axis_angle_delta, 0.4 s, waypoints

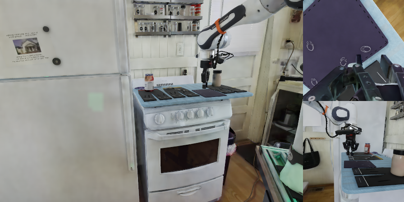R 388 395 107, -2 1 -100, -99 13 2, 35. Camera -641 331 311, 88 37 -28, 38 -92 -4

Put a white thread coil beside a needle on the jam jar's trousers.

position: 0.1 -0.4 -5.6; rotation: -0.45 -0.20 -0.87 2.5; gripper: 3.5
